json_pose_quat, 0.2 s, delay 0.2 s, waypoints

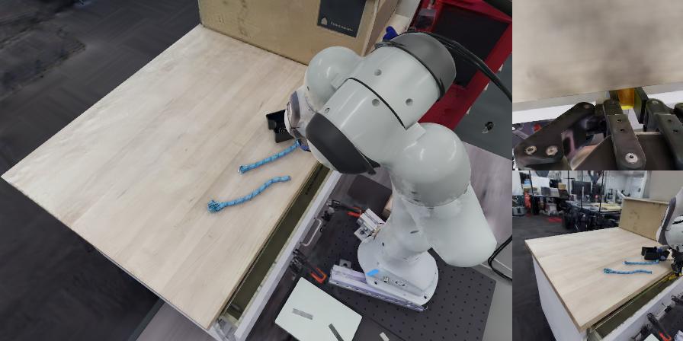R 281 -248 -30, -26 -10 -96, -5 -99 12, 20. Camera 132 472 841, 32 -47 -82, -83 -56 0
{"arm": {"position": [0.281, -0.248, -0.030], "rotation": [0.057, 0.989, -0.033, -0.129], "gripper": 0.020}}

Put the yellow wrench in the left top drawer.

{"arm": {"position": [0.289, -0.248, -0.053], "rotation": [0.047, 0.998, -0.039, -0.008], "gripper": 0.000}}
